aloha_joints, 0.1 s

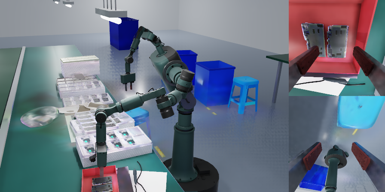R joints 74 25 77 108 105 -28 -113, 414 -614 44, -2 8 -100, -80 -60 -4, 55. L joints -46 31 41 -68 -108 67 -5, 674 673 69, 5 2 -100, 4 -100 -1, 61. Base. Head 11 62. Camera 640 1836 871, -14 -93 -34, -99 15 0
[-0.810, 0.541, 0.721, -1.190, -1.885, 1.178, -0.085, 0.71, 1.291, 0.438, 1.346, 1.881, 1.825, -0.480, -1.973, 0.64, 0.000, 0.000, 0.000, 0.193, 1.082]

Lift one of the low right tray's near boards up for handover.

[-0.828, 0.536, 0.718, -1.198, -1.880, 1.195, -0.088, 0.71, 1.291, 0.438, 1.346, 1.881, 1.825, -0.480, -1.973, 0.62, 0.000, 0.000, 0.000, 0.193, 1.082]
